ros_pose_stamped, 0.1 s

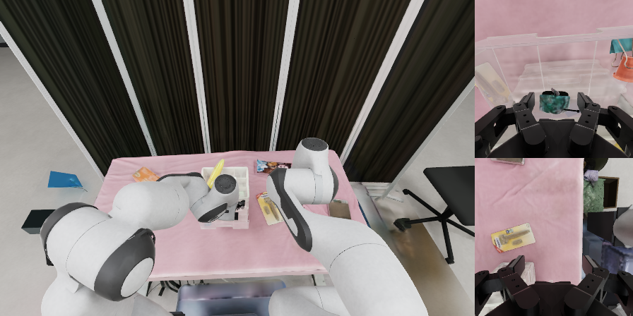R 329 -252 305, 0 2 -100, -100 4 0, 85. L 427 -12 162, 32 -1 -95, 9 100 2, 64. Camera -129 -37 1082, 68 -2 -73, -3 -100 -1
right_pose: {position: {x: 0.3290, y: -0.2520, z: 0.3049}, orientation: {x: -0.693, y: 0.721, z: 0.007, w: 0.004}}
right_gripper: {position: 0.0849}
left_pose: {position: {x: 0.4273, y: -0.0123, z: 0.1617}, orientation: {x: 0.049, y: 0.986, z: 0.004, w: 0.160}}
left_gripper: {position: 0.0642}

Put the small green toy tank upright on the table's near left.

left_pose: {position: {x: 0.4288, y: -0.0134, z: 0.1531}, orientation: {x: 0.043, y: 0.983, z: -0.007, w: 0.180}}
left_gripper: {position: 0.0643}
